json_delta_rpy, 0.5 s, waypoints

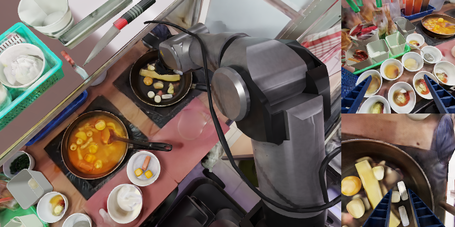R 516 -412 35, 38 -9 -92, 16 -98 16, 31. L 244 403 179, 73 -34 -59, -42 -91 0, 101. Camera 245 -159 721, 16 -17 -97, -72 -69 0

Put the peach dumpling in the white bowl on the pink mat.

{"right": {"position": {"x": -18.9, "y": 86.6, "z": 34.2}, "rotation": {"roll": 13.7, "pitch": 3.3, "yaw": -31.1}, "grip": 0.47}}
